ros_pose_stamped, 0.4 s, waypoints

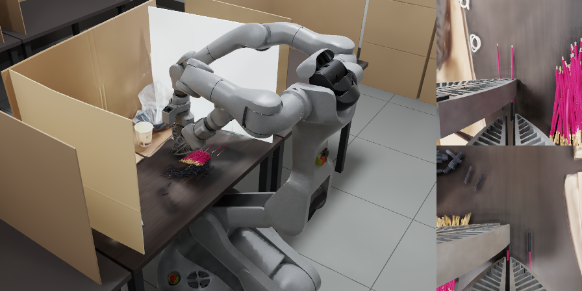R 588 -49 17, -1 10 -99, 100 1 -1, 0. L 574 -8 28, 68 8 -73, -74 6 -67, 7. Camera -581 1275 1230, 49 -67 -56, -81 -59 0
right_pose: {position: {x: 0.5878, y: -0.0490, z: 0.0169}, orientation: {x: -0.704, y: -0.708, z: -0.033, w: 0.038}}
right_gripper: {position: 0.0005}
left_pose: {position: {x: 0.5744, y: -0.0084, z: 0.0285}, orientation: {x: -0.647, y: 0.668, z: -0.224, w: 0.290}}
left_gripper: {position: 0.0069}

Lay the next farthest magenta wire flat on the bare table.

right_pose: {position: {x: 0.5890, y: -0.0501, z: 0.0175}, orientation: {x: -0.707, y: -0.707, z: -0.015, w: 0.015}}
right_gripper: {position: 0.0000}
left_pose: {position: {x: 0.5680, y: 0.0044, z: 0.0427}, orientation: {x: -0.646, y: 0.668, z: -0.223, w: 0.294}}
left_gripper: {position: 0.0178}
